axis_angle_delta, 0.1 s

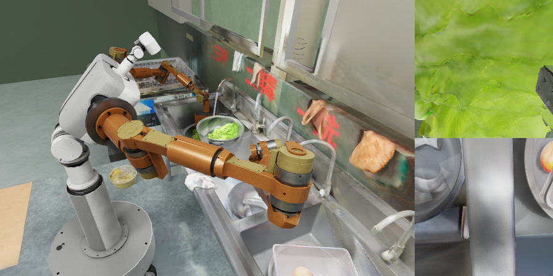R 442 -469 82, 30 -2 -95, -4 -100 1, 84. L 532 380 -142, -4 -13 -99, 94 -34 1, 65. Camera -18 -994 836, 31 76 -56, 93 -38 0

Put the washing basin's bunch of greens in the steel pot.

right gripper: 8.3
left position: -0.1 -0.1 -0.9; rotation: 0.08 0.99 0.09 0.4; gripper: 4.5
